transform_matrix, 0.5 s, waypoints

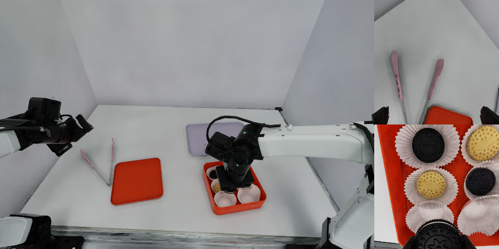R 181 -148 97, 15 -1 -99, 17 -99 3, 46. L 314 389 182, 69 0 -72, 49 -73 47, 96. Camera -167 -9 655, 76 1 -64, 3 -100 1
right matrix: 0.974 0.167 0.154 0.181 0.170 -0.985 -0.007 -0.148 0.150 0.033 -0.988 0.097; gripper: 0.046
left matrix: 0.528 0.489 0.694 0.314 0.681 -0.732 -0.002 0.389 0.507 0.474 -0.720 0.182; gripper: 0.096

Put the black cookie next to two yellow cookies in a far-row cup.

right matrix: 0.974 0.190 0.126 0.168 0.190 -0.982 0.013 -0.143 0.126 0.012 -0.992 0.097; gripper: 0.030
left matrix: 0.528 0.489 0.695 0.315 0.681 -0.732 -0.002 0.389 0.507 0.474 -0.719 0.182
